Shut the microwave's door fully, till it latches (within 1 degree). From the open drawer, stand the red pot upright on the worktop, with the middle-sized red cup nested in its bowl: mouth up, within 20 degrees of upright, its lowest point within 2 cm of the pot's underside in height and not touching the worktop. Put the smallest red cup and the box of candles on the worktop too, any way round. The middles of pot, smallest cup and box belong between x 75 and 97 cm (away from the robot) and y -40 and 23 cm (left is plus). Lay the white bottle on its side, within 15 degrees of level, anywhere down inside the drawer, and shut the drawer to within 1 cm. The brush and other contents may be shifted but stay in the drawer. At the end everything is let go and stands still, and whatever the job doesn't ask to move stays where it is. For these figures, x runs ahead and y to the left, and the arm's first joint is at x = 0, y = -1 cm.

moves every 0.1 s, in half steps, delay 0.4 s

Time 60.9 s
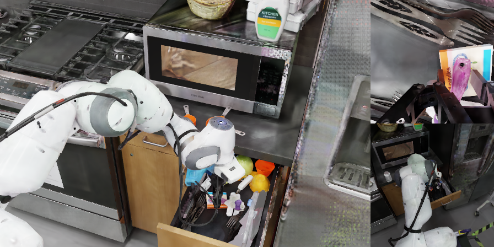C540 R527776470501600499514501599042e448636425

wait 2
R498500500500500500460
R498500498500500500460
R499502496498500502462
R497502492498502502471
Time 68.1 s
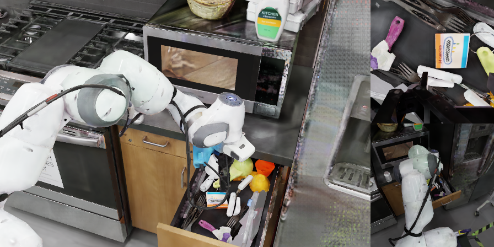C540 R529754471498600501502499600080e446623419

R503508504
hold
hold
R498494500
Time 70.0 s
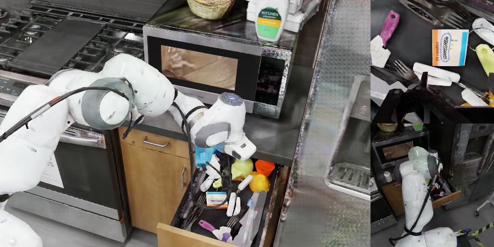C540 R531756473499600500500500600080e447626420

hold
hold
hold
R504524503
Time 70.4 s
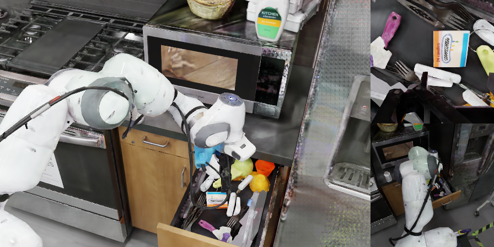C540 R531756473499600499501501600080e447626420

R504546503
R508576503
R513600506
R519604509
R524598513
R526582516
R526570518
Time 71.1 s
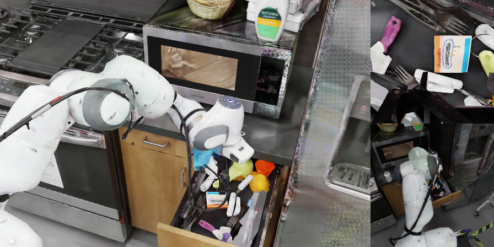C540 R528761472497600499500501600080e448628421

R522560517504500497500
R518556515504502497500
R516544514504502497500
R516534514504502497500
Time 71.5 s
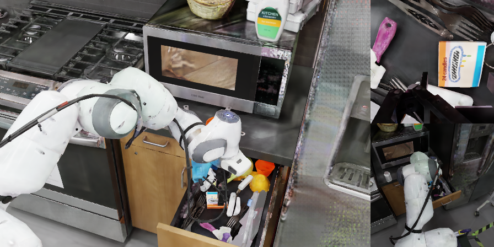C540 R528773471498600497500503600080e450635422

R518524517504502497500
R518518517506502497500
R518518517506502497500
R516518512
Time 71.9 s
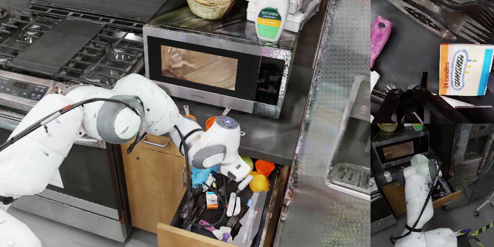C540 R528778471498600497499503600080e451639423

R511516510
R507510505
R503502504
hold
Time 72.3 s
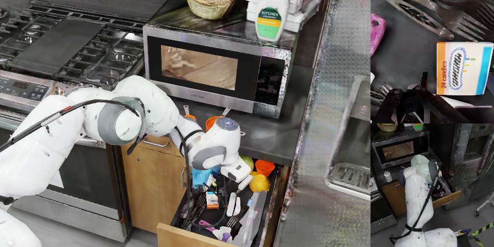C540 R530779472499600499501501600080e452640423

R498494500
R496494497
R497496496
R497496496
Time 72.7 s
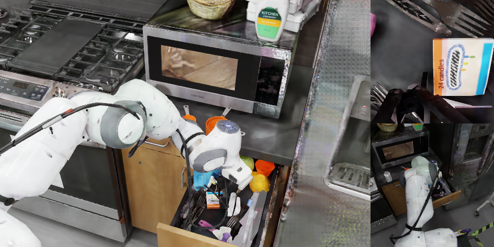C540 R531781473500600500501500600080e452643424

R497496496
R494496497
R494496497
R494496497
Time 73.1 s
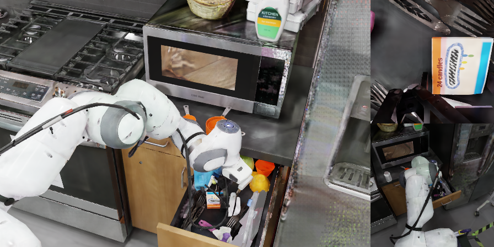C540 R531780473500600500500500600080e452643423

R494496497
R494496497
R494496497
R495496495
R497498496
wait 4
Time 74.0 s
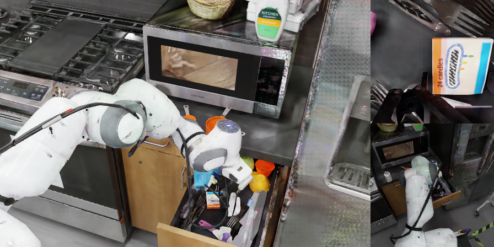C540 R531780473499600500500500600080e452642423

hold
R502500502498500500460
R502500502498500500460
R502500502498500500460
R502500502498500500460
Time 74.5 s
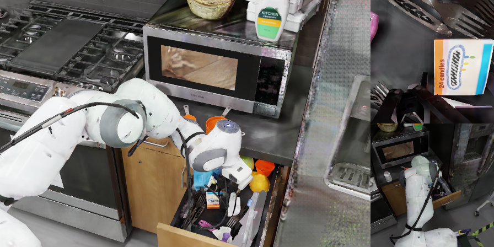C540 R531780472499600500500500600080e452642423

R500500502498500500460
R500500502498500500460
R502480500498500500460
R502458500
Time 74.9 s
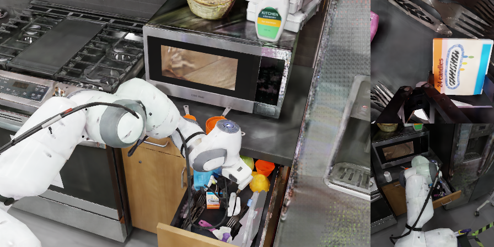C540 R531780472499600500500500600064e452642423

R502424498
R500394498
R487376504498504500490
R472368510498506500490
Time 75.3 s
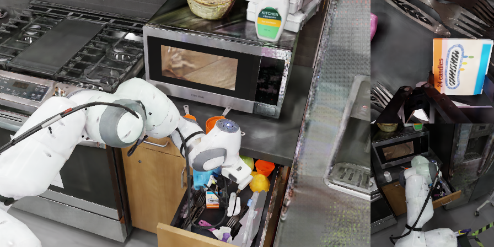C540 R530779473499600500500500600064e452641423

R447366531500514500490
R429366547500520500490
R415374565500524500490
R409380576500526498490
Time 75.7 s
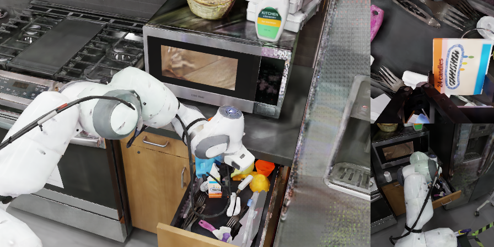C540 R532766476499600501500499600064e449634422

R405402588502528498490
R404420598502528498490
R405448606500528498490
R408466615501530496490
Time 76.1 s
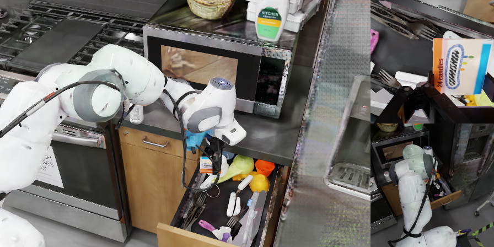C540 R521744488499600504508496600064e440621422

R414484626501530496490
R420498632501528496490
R429510636501526494490
R435518639501526494490
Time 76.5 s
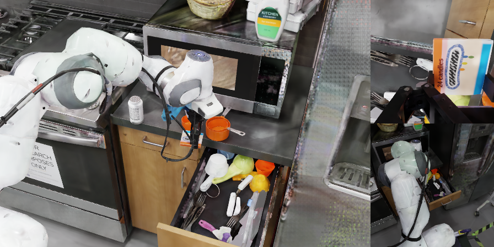C540 R507733504499600507519494598064e432616423

R451530623501524494490
R463540606501522494490
R485550581501516496490
R498554560501512496490
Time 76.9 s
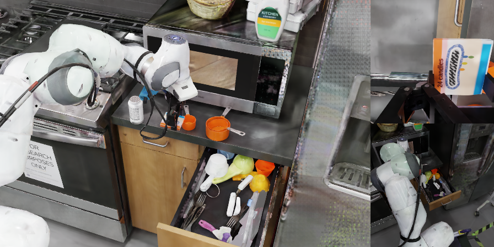C540 R491730523500600509530492595064e425619428

R508560547498508498490
R509560540500506498490
R512558534
R512556530
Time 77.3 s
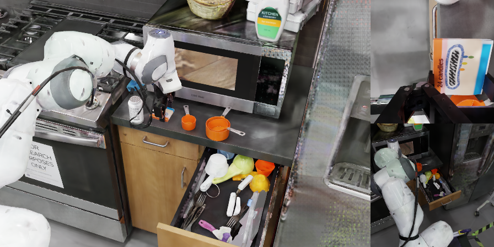C540 R482734536502600509538491592064e422628434

R513540524
R511526520502506500490
R510516517502506500490
R508510515502506502490
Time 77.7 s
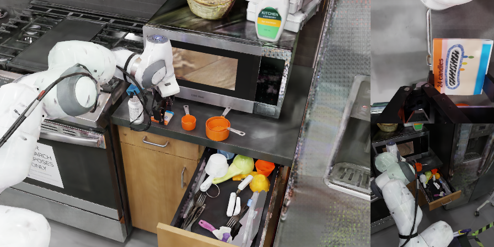C540 R482741540503600508538491592064e423636436

R506508513
R507510511
R507510509
R505508507
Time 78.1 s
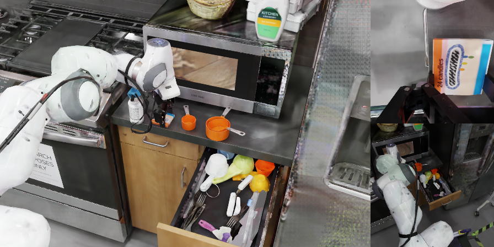C540 R482744541504600508539491592064e424640437

R501506504
hold
hold
hold
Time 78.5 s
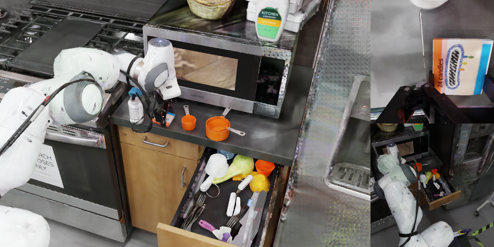C540 R483745543503600509541491591064e425642438

hold
hold
hold
hold
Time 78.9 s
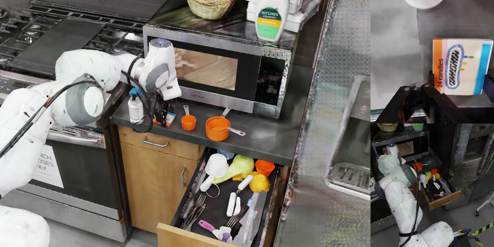C540 R483746543503600509541491591064e426643438

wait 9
R499498496500500498525
R499498496500500498525
R499498496500500498525
R500496498500500498517
R504494501502500498508
R506494503
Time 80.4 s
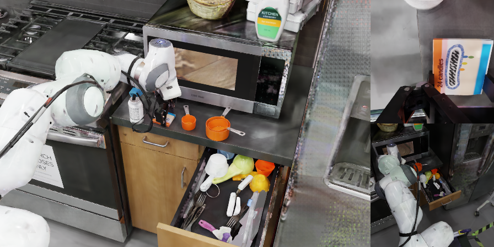C540 R483746543503600509541491591067e425643438

R506496501
hold
hold
hold
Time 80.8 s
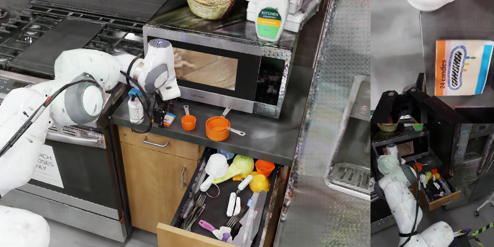C540 R483746543503600508541491591088e425643438

hold
hold
hold
hold
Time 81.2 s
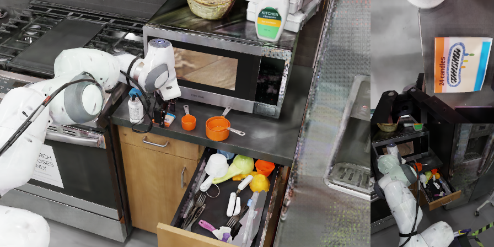C540 R483745543503600509541490591088e425642438

R500480502
R498460502
R492446497
R485440488499500504500
R480454481504500517500
R479468477508502527500
R473478474518504547500
R469480476524504560500
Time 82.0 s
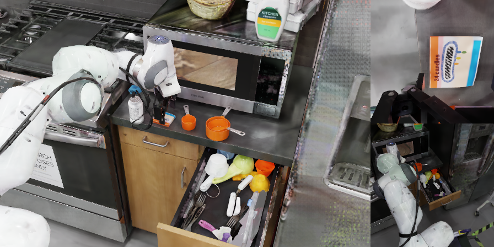C540 R483741544504599511541488590088e425639437

R467476473533506571500
R463470473536506576500
R457466474540506578500
R453464473540506578500
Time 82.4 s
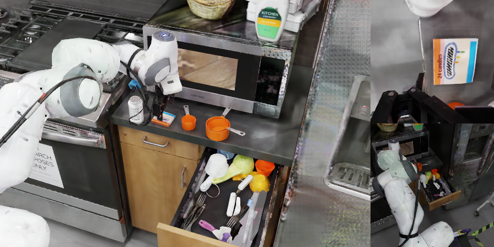C540 R481736542494599516544488589088e427633434

R451464475540508578500
R455462478542508576500
R458462480540510574500
R466462483541510570500
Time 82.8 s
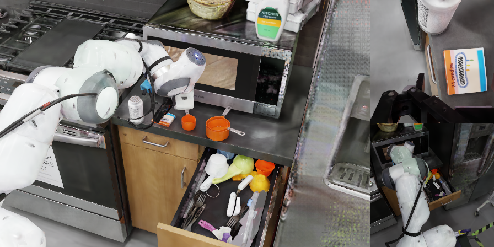C540 R477734537458584535553492585088e439629427

R477468491536508559500
R484472496531508551500
R494478503523506537500
R499478508519506527500
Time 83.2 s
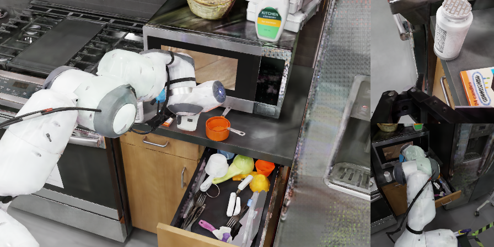C540 R470731533436560548558497581088e448629421

R507480511514504516500
R510478513511504512500
R513480512509502509500
R515480512509502507500
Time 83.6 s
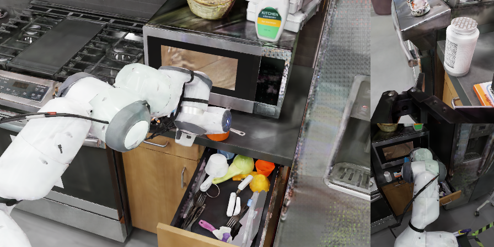C540 R466730530426538556561501579088e455633417

R517482510509504507500
R519486509507504505500
R515492508505502505500
R509498507
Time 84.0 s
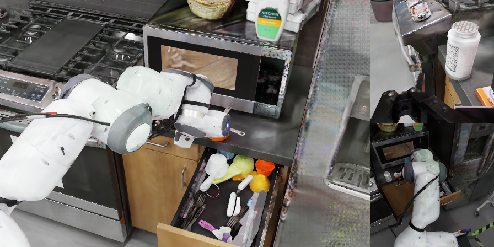C540 R465729530425535557561502579088e456634416

R503502506
R499504506
R497502504
hold
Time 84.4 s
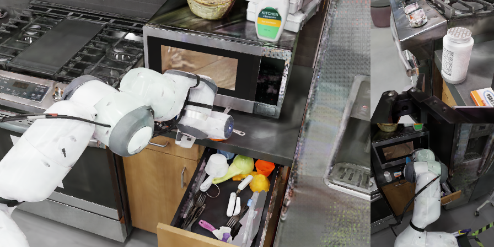C540 R467727531425531559562501578088e457634416

hold
hold
hold
hold
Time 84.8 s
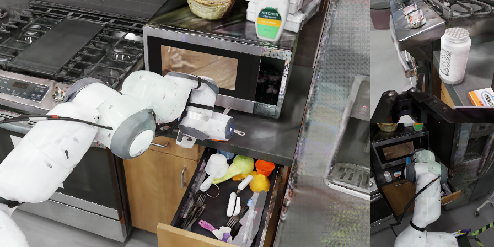C540 R467727532425530559562501578088e458636416

R484508512
R470514528
R453522548
R443530567
R448534568
R457534563
R469528550496506497500
R478524541496506497500
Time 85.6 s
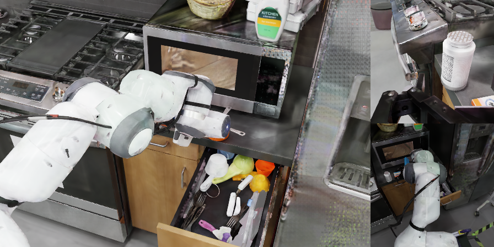C540 R463728535424529558561500579088e456637418

R483520536496506499500
R483518534496506499500
R490516527496506499500
R497512520496506499500
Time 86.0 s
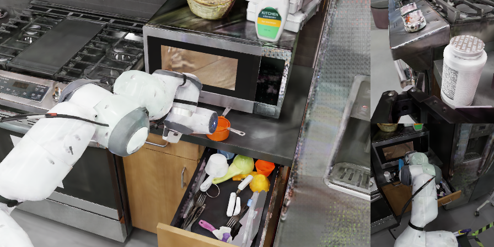C540 R454731542424530557560500580088e453641422

R504510515496506499500
R509508511496506499500
R509506511496506499500
R509506511496506499500
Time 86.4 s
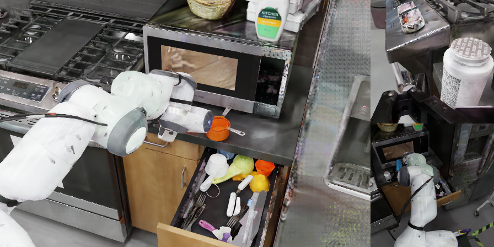C540 R451733545424530557560499580088e452642424

R505506509
R501504506
R499504504
hold
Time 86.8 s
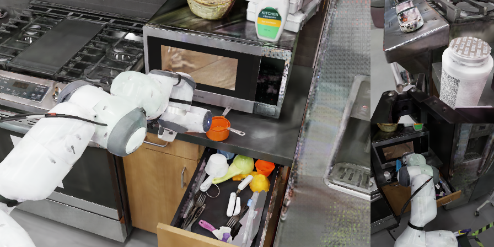C540 R451733546424531558561500580088e452643424

hold
hold
hold
R500498500500500500460
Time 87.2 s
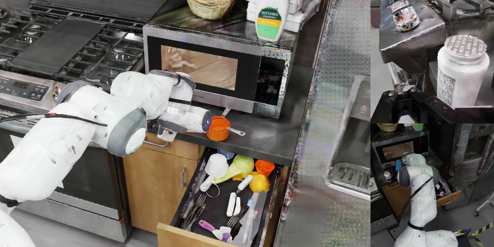C540 R451734547425531559562501578088e452643424

R500498500500500500460
R500498498500500500460
R500500498500500500460
R500500498500500500460
R500500498500500500460
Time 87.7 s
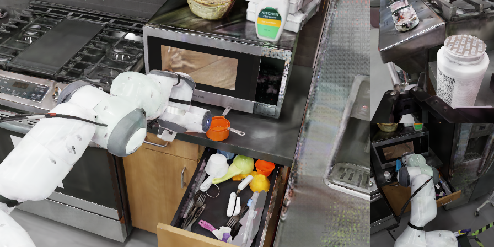C540 R451734547425531559562501578080e452643424

R500500498500500500460
R500500498500500500460
R504482486500500500460
R507462475
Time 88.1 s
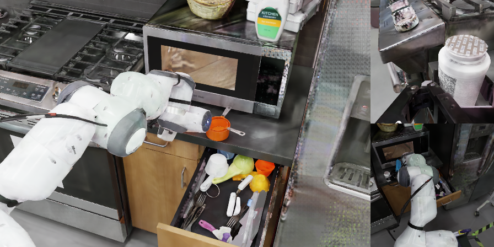C540 R451734547425531559562501578053e452643424

R513452461
R519444450500498498490
R527448437504488488490
R528456427507478479490
R541472405511464463490
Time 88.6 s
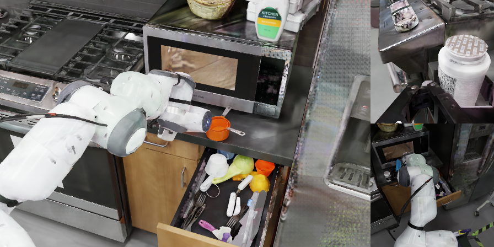C540 R452733547426531559562500578053e452642424

R553486388513454451490
R567494374516446444490
R575496367516442440490
R579496363516440440490
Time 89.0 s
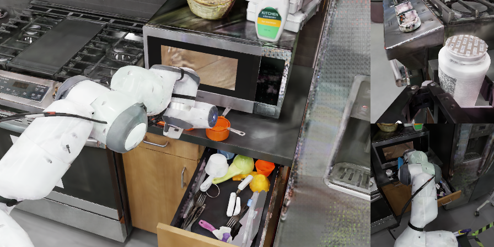C540 R458729541426537556558494581053e453637421

R579498363516440438490
R577500363516438438490
R573502365516438438490
R572506370517438436490
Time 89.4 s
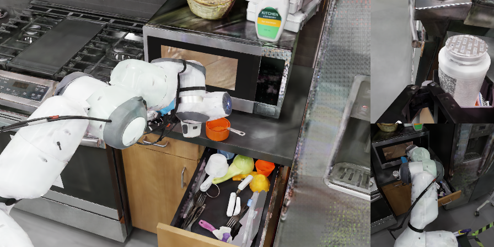C540 R469730528428554543536476590053e453632418

R569510376517440436490
R557510389514444441490
R544510401511450449490
R532508413508458459490
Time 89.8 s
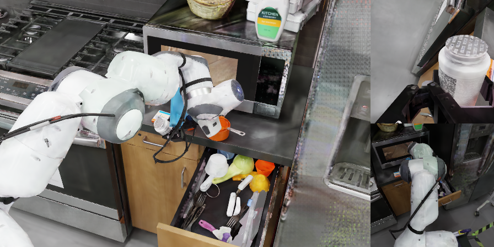C540 R483732512438573529501463593053e452626415

R527506423507464465490
R536514416507462463490
R549520408508458457490
R565532394509450449490
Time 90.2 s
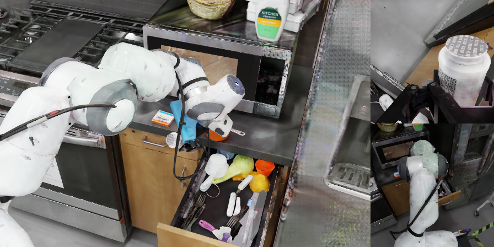C540 R495736500455586523469461587052e450618412

R574542387510444441490
R578550387511438437490
R576556389511436437490
R563554404510440441490
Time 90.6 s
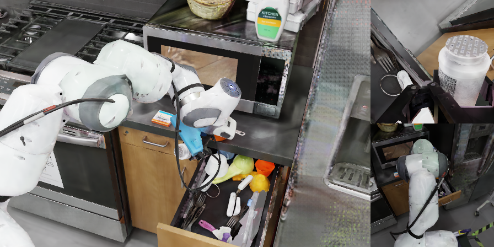C540 R503740491469593521449465579052e448614410

R551552418509444447490
R532544444508454459490
R519540462506462471490
R513542478504474482490
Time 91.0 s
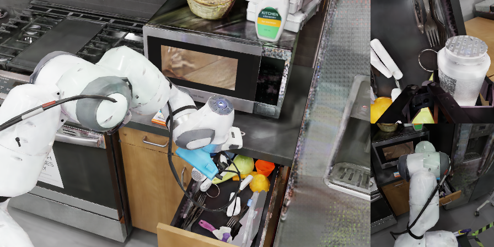C540 R519750476498597523420485558052e449613407

R512546485503482490490
R511552491501486494490
R512558498501490496490
R513560508503490496490
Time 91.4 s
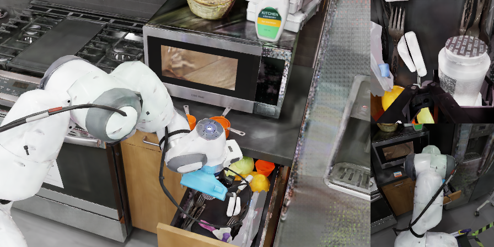C540 R524757470511596526411497545052e454615405

R512562514503490496490
R512558514502490498490
R512554514502490498490
R513534512503490496490
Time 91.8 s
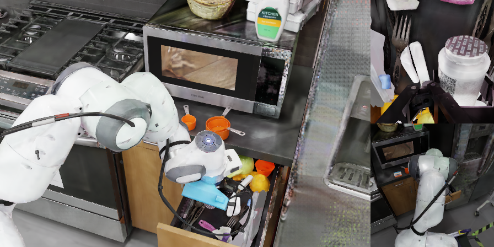C540 R525765467512596526410499543052e458620405

R511518510503492496490
R509504507503492496490
R507496507502490498490
R505494507502490498490
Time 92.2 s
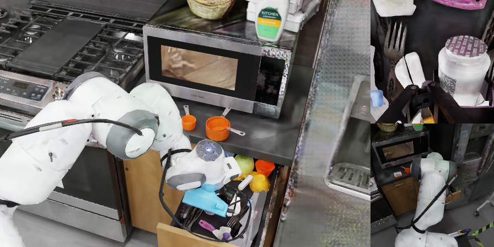C540 R525774468512596526410499543052e461627406

R503494504502490498490
R502496502502492498490
hold
hold
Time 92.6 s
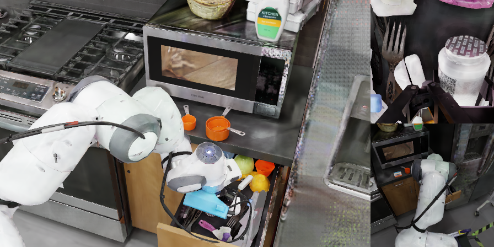C540 R526776469512596527409500543052e462629407

R500500500500498500514
R498500500500500500512
R498500500500500500513
R498500500500500500506
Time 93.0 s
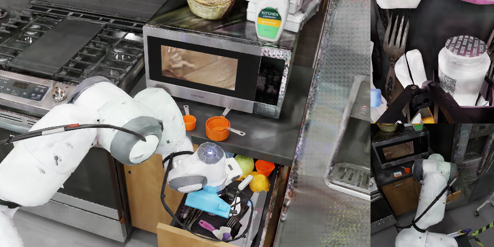C540 R527775469512595528408500539052e463629406

hold
R499502496
R499502496
R498502498
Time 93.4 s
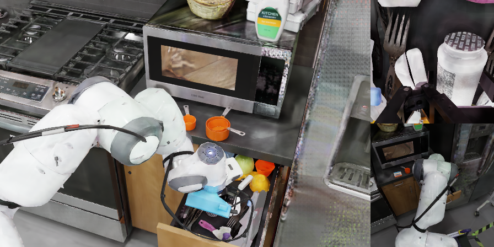C540 R527775470512595529408500539065e463629405

hold
hold
hold
hold
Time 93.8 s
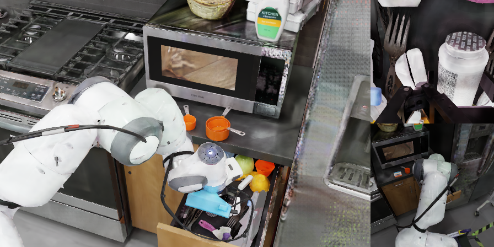C540 R527775469512595529408500539065e463629405

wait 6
R497478494
R494456487
R489420478
R482388469
R475372444498500502500
R464370422495500505500
R454390379488498511500
R450410344482498512500
